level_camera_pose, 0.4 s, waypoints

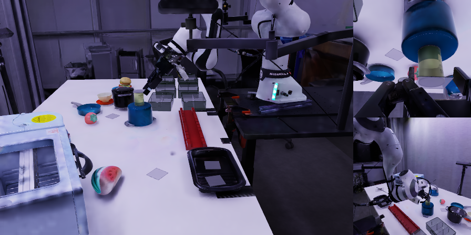R -137 388 1249, -61 78 -9, 14 0 -99, 59. Camera 534, 0 38 92, 100 0 0
R466597562439578491514500401059

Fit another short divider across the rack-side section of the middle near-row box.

R466595562439578491514500401035
